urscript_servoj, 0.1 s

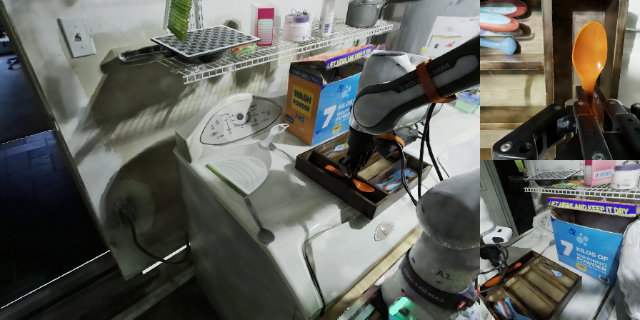R joints -10 -36 -9 -171 -8 135 -11, 281 -85 61, -1 1 -100, -1 100 1, 13. Camera -34 528 569, 66 -47 -59, -58 -82 0
servoj([-0.1731, -0.6370, -0.1585, -2.9929, -0.1456, 2.3546, -0.1921])
rq_move(219)

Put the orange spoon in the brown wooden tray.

servoj([-0.1773, -0.5474, -0.1617, -3.0040, -0.1561, 2.4587, -0.1888])
rq_move(254)
